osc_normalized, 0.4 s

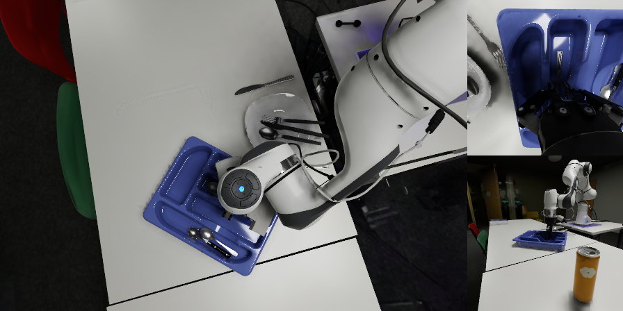R 599 225 23, 0 -2 -100, 68 73 -2, 23. Camera 626 272 817, -7 -21 -97, -96 26 1

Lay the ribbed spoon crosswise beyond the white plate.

[-0.003, 0.001, -0.004, 0.000, 0.000, 0.000, 0.47]
